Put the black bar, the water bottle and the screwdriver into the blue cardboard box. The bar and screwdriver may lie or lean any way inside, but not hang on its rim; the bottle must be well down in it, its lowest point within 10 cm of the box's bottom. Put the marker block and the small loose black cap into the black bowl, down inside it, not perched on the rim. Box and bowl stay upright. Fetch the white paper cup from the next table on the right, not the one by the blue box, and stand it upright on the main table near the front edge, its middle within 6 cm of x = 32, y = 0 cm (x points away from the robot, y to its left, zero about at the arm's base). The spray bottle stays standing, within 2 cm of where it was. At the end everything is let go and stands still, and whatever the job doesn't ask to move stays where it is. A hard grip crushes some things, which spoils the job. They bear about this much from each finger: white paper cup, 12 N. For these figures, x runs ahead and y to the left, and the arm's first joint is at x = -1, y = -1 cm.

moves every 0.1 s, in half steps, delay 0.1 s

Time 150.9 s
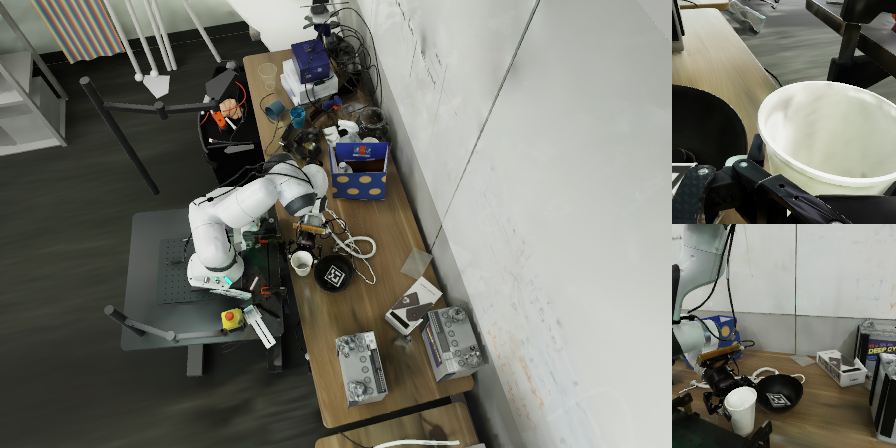C563 R462976443481535408402495519084e461841464

R498522511506500494500
R497520510506500494500
R497518510506500494500
R497518510506500494500
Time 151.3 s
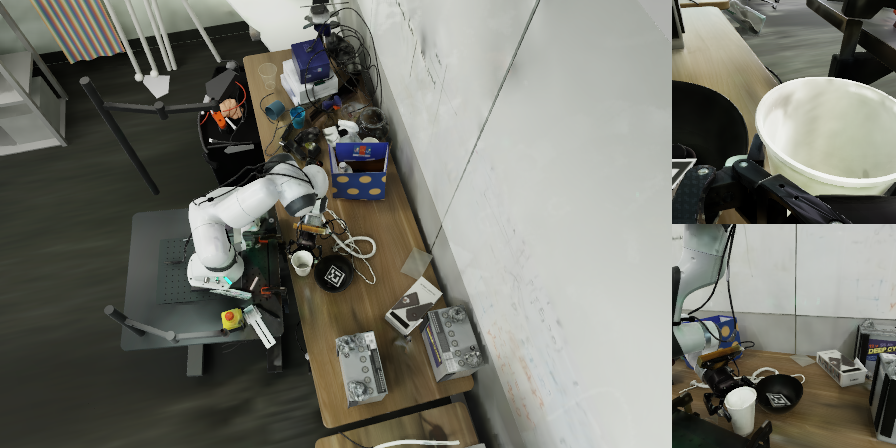C563 R462977443481535408402495519084e462842464

R496514507505500496500
R495508504
R496504502
hold
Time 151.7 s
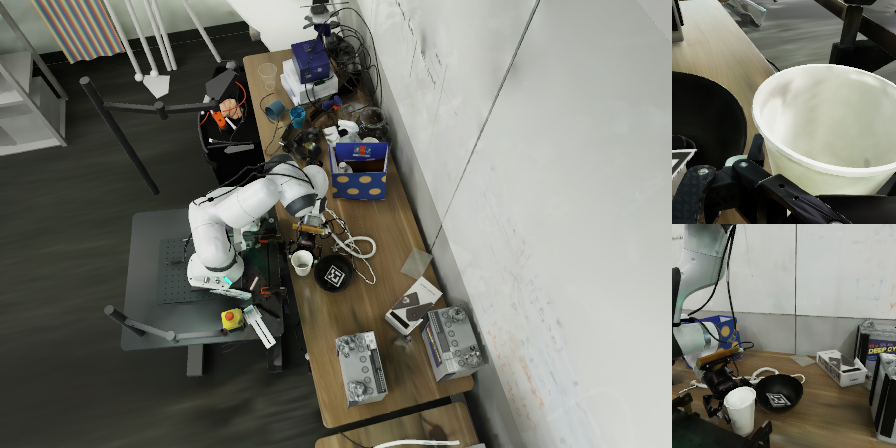C563 R462979444481537409402497519084e462842464

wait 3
R501496510
R505496519
R508496535
R512494546
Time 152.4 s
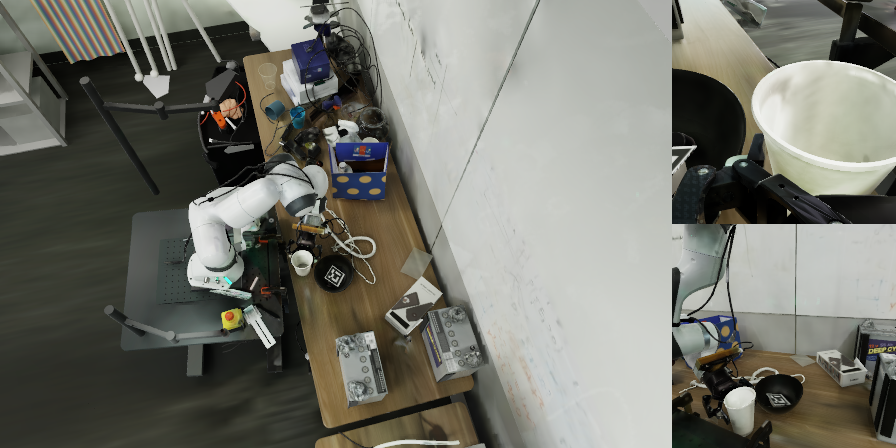C563 R462979445482538409402497518084e462842465

R515488555500500500500
R513480558502498501500
R508466558503496502500
R505454556505494503500
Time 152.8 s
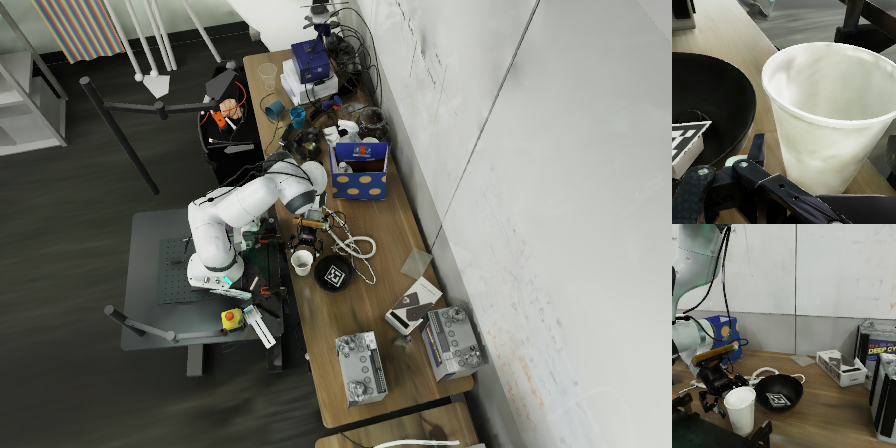C563 R464979452485541410401499515084e460841467

R501420542507494504500
R497390529510494503500
R492362514513492505500
R488342505515490506500
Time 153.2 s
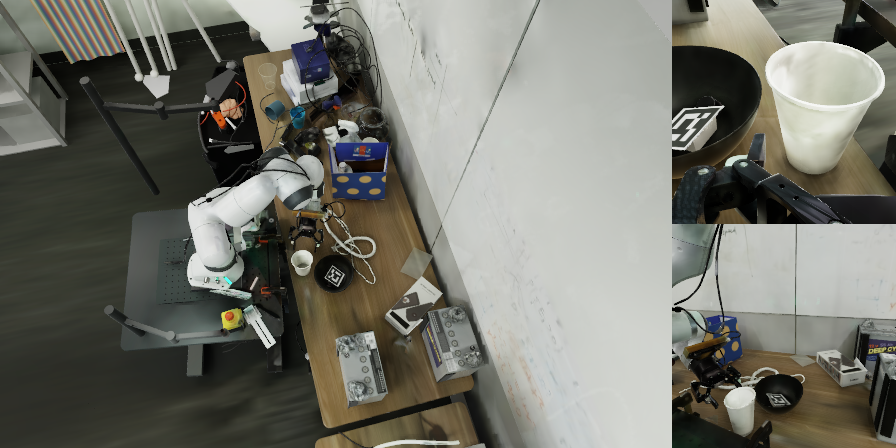C563 R465973460490545412401499511084e457835467

R484346495515492506500
R483358490515492506500
R485400487510496506500
R486440485509498505500
